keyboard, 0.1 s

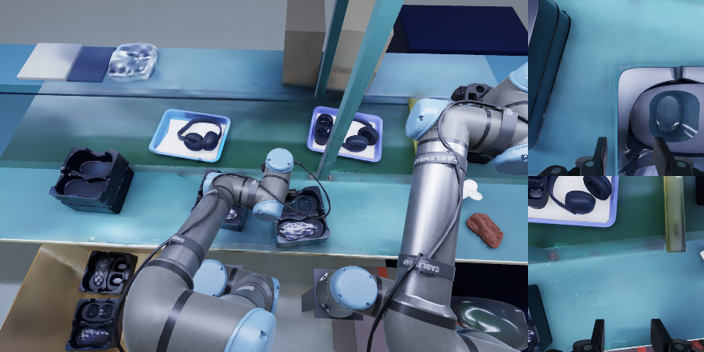R 473 647 415, 3 98 18, 99 0 -16, 42. L 35 957 383, 0 100 0, 99 0 12, 42. Camera 1068, -1 89 46, 100 1 0

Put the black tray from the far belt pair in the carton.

L> a1 f8 x1
